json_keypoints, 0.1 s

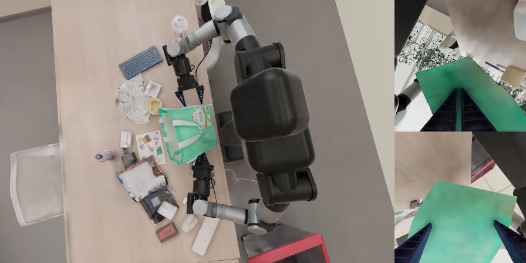R 229 -201 166, -14 88 -46, -86 13 50, 100. L 227 58 146, -23 -92 -31, 87 -4 -50, 9. Camera 253 41 1094, -2 -10 -100, -98 18 0
{"right": {"points": [245.4, -305.9, 221.6, 280.0, -208.4, 136.3, 177.5, -193.0, 196.3]}, "left": {"points": [253.7, 169.0, 183.8, 239.0, 57.7, 139.1, 214.1, 58.9, 153.4]}}

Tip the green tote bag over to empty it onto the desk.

{"right": {"points": [235.5, -319.8, 224.5, 278.8, -225.7, 139.6, 169.7, -210.6, 183.7]}, "left": {"points": [250.8, 135.6, 191.6, 238.2, 27.3, 139.4, 211.5, 29.3, 149.8]}}
